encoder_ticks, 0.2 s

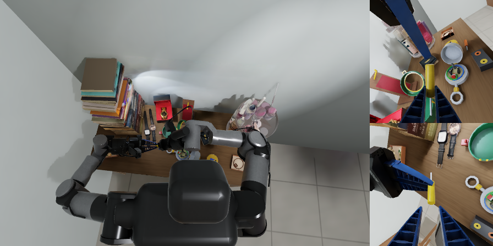R joints -68 -34 61 -112 -70 68 -18, 274 116 214, -2 54 -84, 27 -81 -52, 26. L joints -11 60 -28 -85 143 67 -125, 297 160 171, 8 -96 -26, -85 7 -53, 12. Camera 70 10 1239, 32 -1 -95, 1 -100 1
1275,1659,2737,771,1250,2823,1843,26,1920,2734,1725,1081,3670,2812,626,12

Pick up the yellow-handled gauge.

1276,1660,2738,775,1250,2823,1842,27,1919,2735,1726,1080,3672,2810,624,0
